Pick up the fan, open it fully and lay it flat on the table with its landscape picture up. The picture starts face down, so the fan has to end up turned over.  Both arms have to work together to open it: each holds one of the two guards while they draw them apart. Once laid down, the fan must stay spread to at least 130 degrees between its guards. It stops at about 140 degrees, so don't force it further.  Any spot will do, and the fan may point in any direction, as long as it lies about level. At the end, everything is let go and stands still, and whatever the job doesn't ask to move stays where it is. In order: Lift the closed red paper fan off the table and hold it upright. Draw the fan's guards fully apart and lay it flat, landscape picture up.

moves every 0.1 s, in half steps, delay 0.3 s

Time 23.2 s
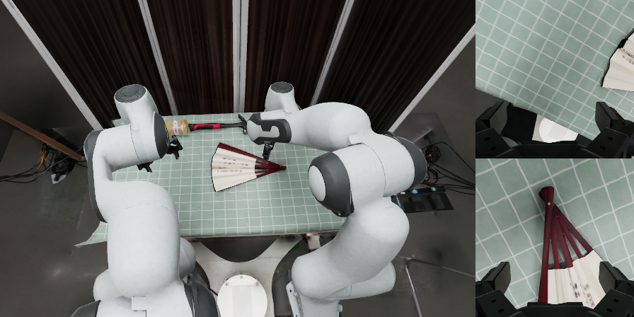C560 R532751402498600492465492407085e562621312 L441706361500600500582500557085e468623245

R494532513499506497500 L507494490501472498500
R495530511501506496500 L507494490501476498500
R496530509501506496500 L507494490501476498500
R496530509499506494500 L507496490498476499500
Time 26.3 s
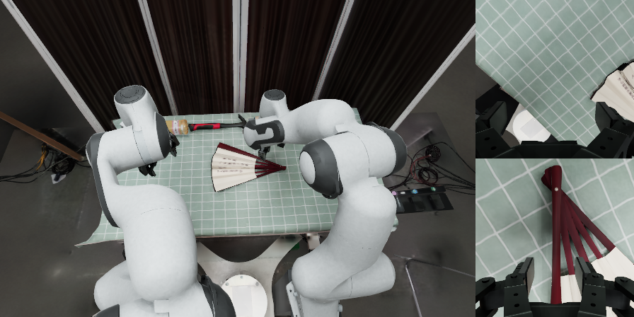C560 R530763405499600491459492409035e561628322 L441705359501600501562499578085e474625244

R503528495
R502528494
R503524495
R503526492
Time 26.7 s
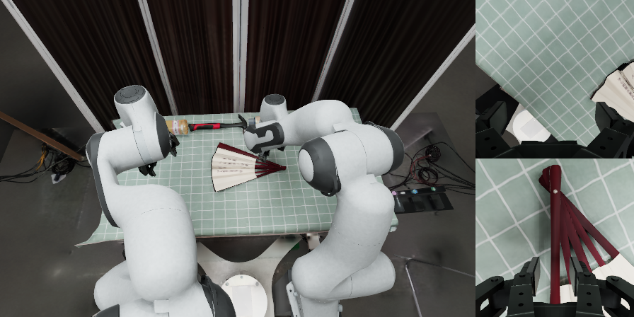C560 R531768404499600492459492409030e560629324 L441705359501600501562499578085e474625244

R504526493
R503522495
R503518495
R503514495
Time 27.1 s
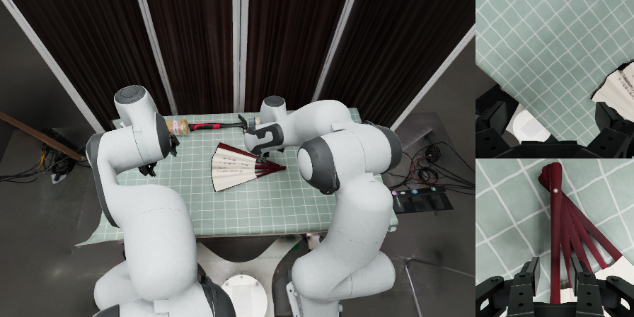C560 R531770404499600492459492409030e560630325 L441705359501600501562499578085e474625244

R503512495
R503512495
R503512495
R502510497
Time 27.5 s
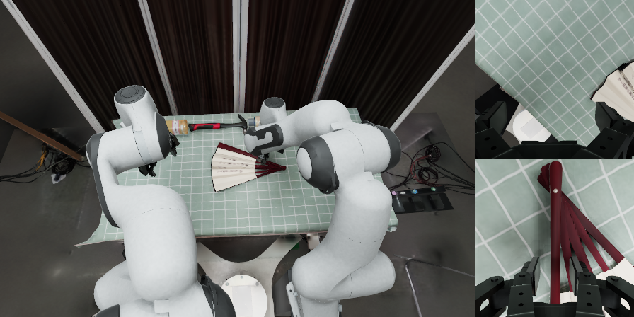C560 R531771404499600492459492409030e560631326 L441705359501600501562499578085e474625244

R501508496
R501504498
R501504498
R501504498
hold
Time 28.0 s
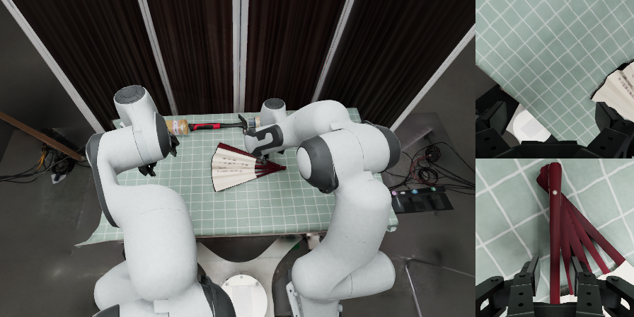C560 R531772403499600492459492409030e560631326 L441705359501600501563499578085e474625244

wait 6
R501504498500500500470
R501504498500500500470
R501504498500500500472
R502506497498498499488
R501506498498498499489
R501506498498498499489
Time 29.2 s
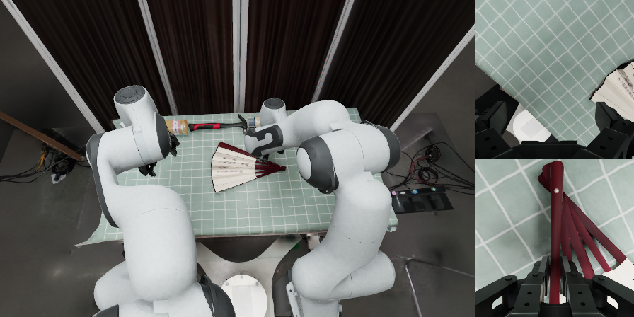C560 R531771404499600492458492409010e560631326 L441705359501600501563499578085e474625244

R501506498498498499489
R501506498
R501506498
R501506498
R501506498
R501486498 L502500501497496493500
R499466497 L502500501496494485500
R495440497497500515490 L507500504493492471500
R492412494496500531490 L511500505489490459500
R486386493493502546490 L517498511486490452500
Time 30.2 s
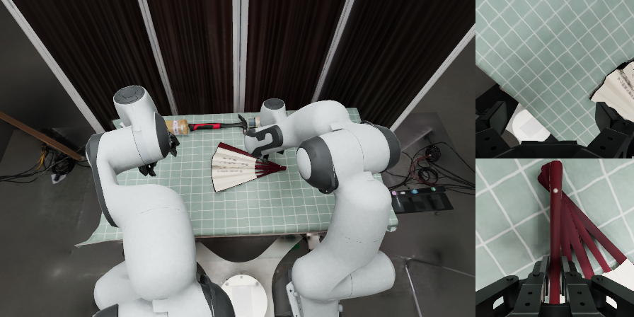C560 R531771404499600492459493409010e560630326 L441705360502600501562498578085e474625245

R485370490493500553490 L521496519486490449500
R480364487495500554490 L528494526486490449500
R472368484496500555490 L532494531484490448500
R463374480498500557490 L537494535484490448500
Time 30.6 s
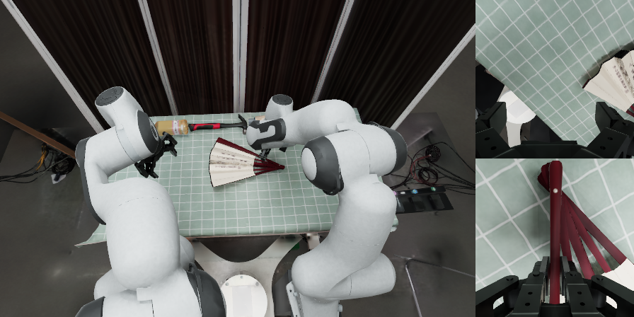C560 R530764404483598490458484411010e563628322 L443707360524597499555488583085e468621250

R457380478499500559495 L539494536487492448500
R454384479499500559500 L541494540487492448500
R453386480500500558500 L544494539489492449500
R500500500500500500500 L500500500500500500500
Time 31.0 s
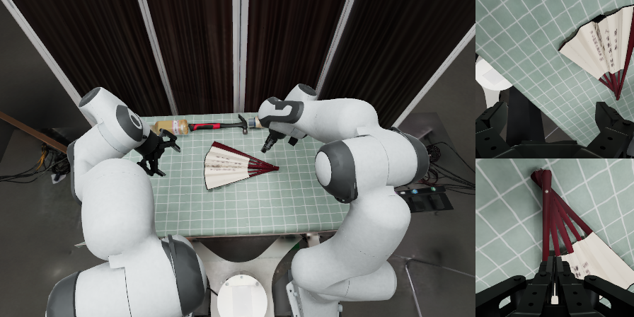C560 R527751404462592488460472413001e568624317 L448708363545589496546481587085e461617258

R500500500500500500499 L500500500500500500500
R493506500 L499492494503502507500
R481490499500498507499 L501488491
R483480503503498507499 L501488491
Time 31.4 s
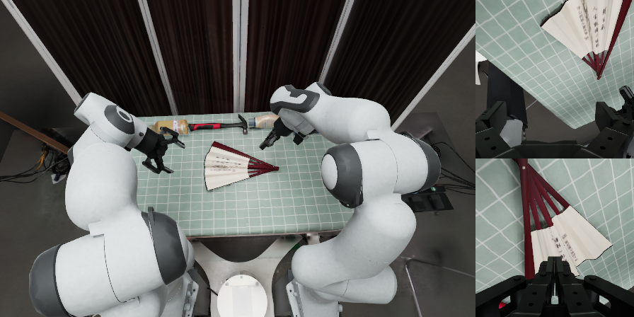C560 R527745402449585488462465414001e570622314 L452710367561579495538477590085e455614267

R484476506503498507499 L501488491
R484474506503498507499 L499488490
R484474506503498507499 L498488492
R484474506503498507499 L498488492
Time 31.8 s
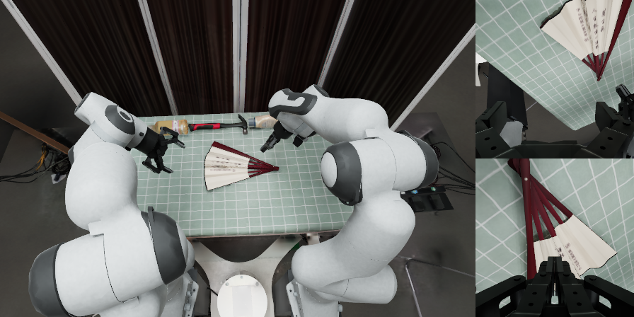C560 R527747401449585486462464415001e570623315 L452710367561579495538477590085e455614267

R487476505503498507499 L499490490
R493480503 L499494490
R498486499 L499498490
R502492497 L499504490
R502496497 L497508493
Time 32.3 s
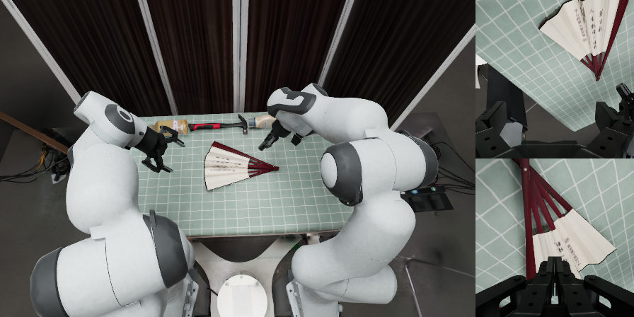C560 R524744403448584487463464414001e570622314 L452708367560580496538476589085e456614265

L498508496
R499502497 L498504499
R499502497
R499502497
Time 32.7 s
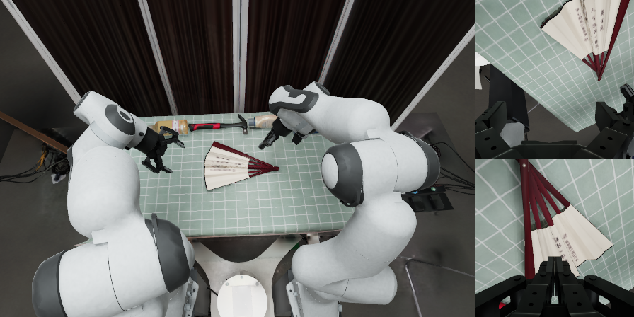C560 R525743403447584487464464414001e570622314 L452708366559581496539476589085e456614264

R499502497
R494510501501500491540
R492518504502500482540
R488532511504498469540
R486544514504498455540
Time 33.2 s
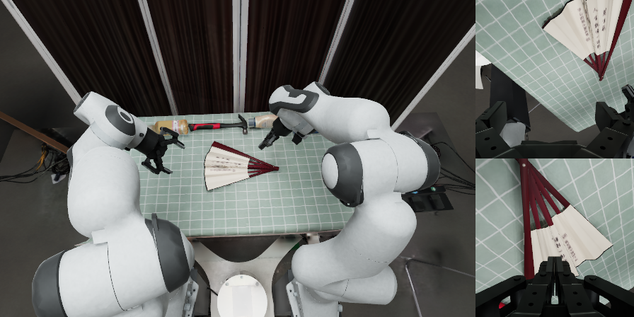C560 R525743402447584487464464414002e570622314 L452708366559581495539477589085e456614264

R484552516506498448540
R485552519505500450540 L499500504
R492548519504500462532 L499500504
R500544522503500466520 L499500504
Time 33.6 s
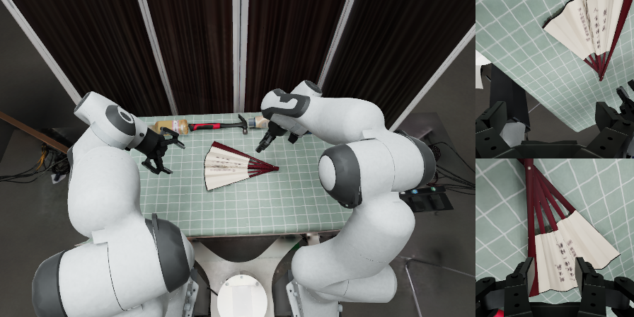C560 R523745403458590488462470413046e568622314 L452708366559581495539477589085e456614264

R508540524504500469507 L498500503
R508538527505502467500 L498500503
R503536528506502470500 L498500503
R498536528506500470500 L498500503
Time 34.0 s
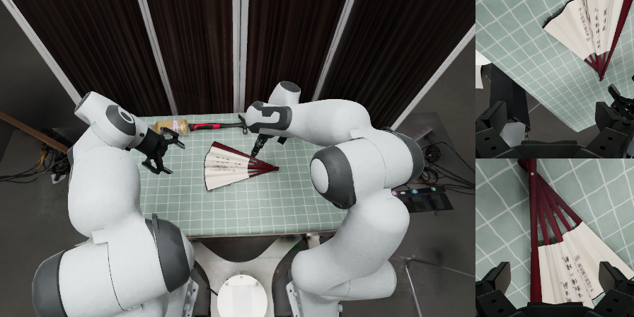C560 R521750402477597488459479411084e564623315 L452708366559581495539477589085e457614264

R499536526506500470500
R499530526506500477500
R499524526506502484500
R502518526505502489500
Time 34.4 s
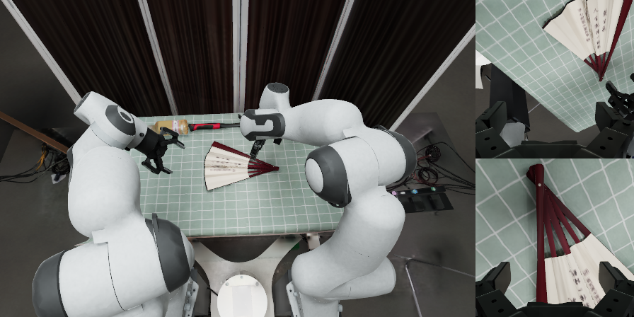C560 R521753402488599489457485411084e562624317 L452708366559581495539477589085e457614264

R505516528504502491500
R504514527506502492500
R502516526504502493500
R498514521503502495500
